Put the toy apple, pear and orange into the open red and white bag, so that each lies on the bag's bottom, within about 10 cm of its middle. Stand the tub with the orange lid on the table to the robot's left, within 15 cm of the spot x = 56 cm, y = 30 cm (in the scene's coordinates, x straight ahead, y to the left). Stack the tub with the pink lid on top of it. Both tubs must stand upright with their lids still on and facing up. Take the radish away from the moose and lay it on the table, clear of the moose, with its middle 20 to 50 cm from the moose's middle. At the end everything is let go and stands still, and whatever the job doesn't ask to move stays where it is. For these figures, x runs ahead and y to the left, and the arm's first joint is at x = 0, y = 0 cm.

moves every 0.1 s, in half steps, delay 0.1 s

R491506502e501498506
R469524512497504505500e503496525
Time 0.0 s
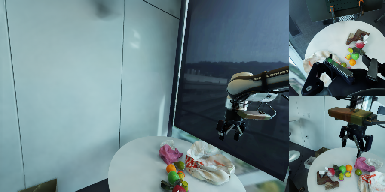C509 R622577391495600497402495482089e643493276

R434552524496508509500e504490552
R395588534491514515500e501488586
R362624538489522516500e491486618
R340654533483530513500e472490641
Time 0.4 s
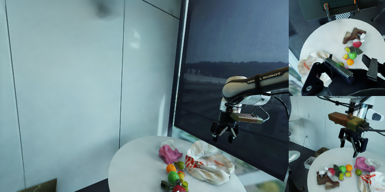C509 R613583394491599495402490485089e643492282

R330678523482536509500e445498654
R334694512484542501500e416508655
R349702500487546493500e388520643
R373702493493548486500e367532622
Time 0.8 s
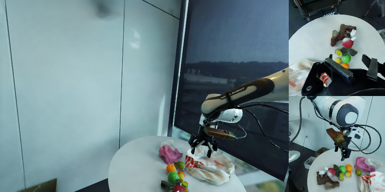C509 R588608396485598489401485502089e636491302

R398694488498550481500e356542598
R423676489504548478500e350548568
R446650493513544476500e352550538
R467622502519538477500e363550513
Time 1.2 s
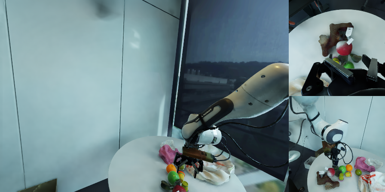C509 R572636392490599490403493525089e618496316

R482590507518530479500e390542500
R496556511515522487500e425530495
R502526513509514494500e462516494
R503506515506508499500
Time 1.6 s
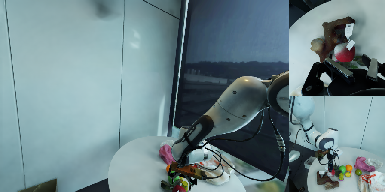C509 R568651391500600498407501537089e602502318

R502494513504506501500
R498492510504506503500
R495492507
R493494503
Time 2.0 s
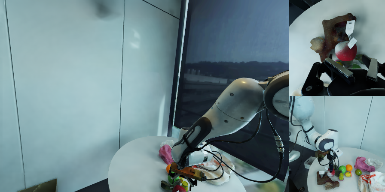C509 R569652393501600499408501538089e600503318

R494494501
R496496499
R498496500
hold
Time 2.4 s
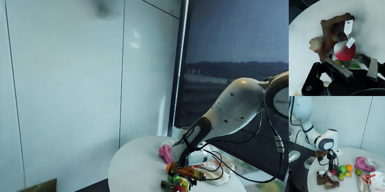C509 R569651393500600500408500540089e600503317

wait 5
R502524498
R504548501
R506568501
R509584504499496496500
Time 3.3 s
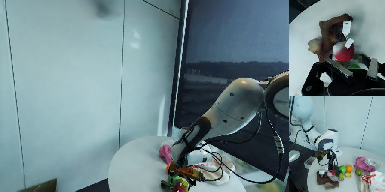C509 R568652393498600500409498542089e599504318

R511582508499494494500
R508572512501494496500
R501558515500494498500
R499546514
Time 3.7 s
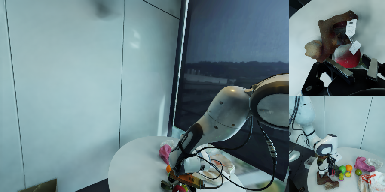C509 R569661392499600500409500542089e594508321

R500536512
R500530512
R500524510
R500520510
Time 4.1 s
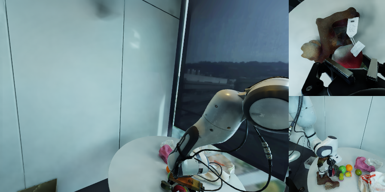C509 R569664392499600500409500542089e592510323

R498518508500494498460
R498518508500494498460
R501518506500496498460
R501516504500498498460
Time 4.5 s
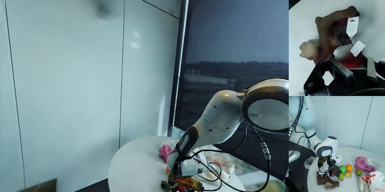C509 R569665393499600500409499541076e592511324

R504512503500498498460
R504510503500500498460
R504510503500500498460
R504510503
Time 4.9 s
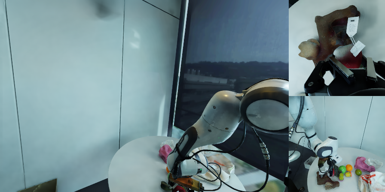C509 R569665393499600500408499540073e592511324

R504510503
R502510502
R502510500
R500488500
R496466497
R495438495
R494414489
R492386480
R492368470496504501490
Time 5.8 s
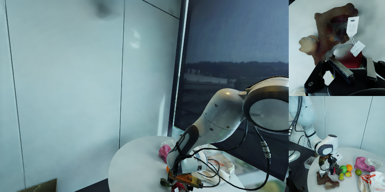C509 R568662396501600502408500538073e592510322

R497394465493504503490
R504428458491504502490
R513462458492504500490
R518482463494504499490
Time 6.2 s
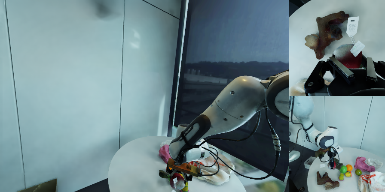C509 R565647396499600503407498538073e600503316

R517490467495504497490
R512490470495504497490
R507488475
R504486482
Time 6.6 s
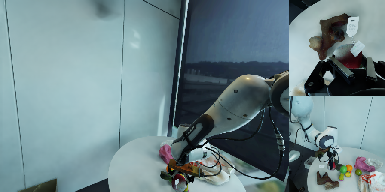C509 R567647394501600501408500539073e602502316

R502490492
R502494498
hold
hold
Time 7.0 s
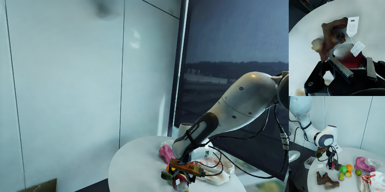C509 R567645392500600500408500540073e604500315

R499504504
R499504504
R499504504
R499504504
R499504504
R499504504
R499504504
R480504527
R463502552
R445502573
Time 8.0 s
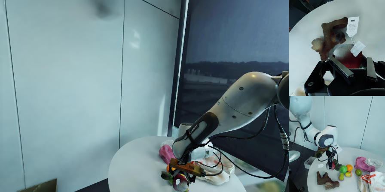C509 R567645392500600500408500540073e603501315

R436504587
R433508593
R431510592
R431510592
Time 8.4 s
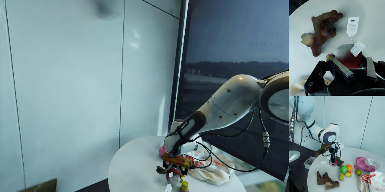C509 R559644403501600501409501540073e597505318

R429510592
R427510591
R426510593
R424510593
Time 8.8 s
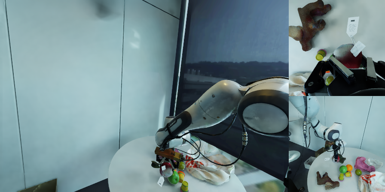C509 R551644414502600501409501541073e590512324

R424510593
R422510593
R423512591
R421512590
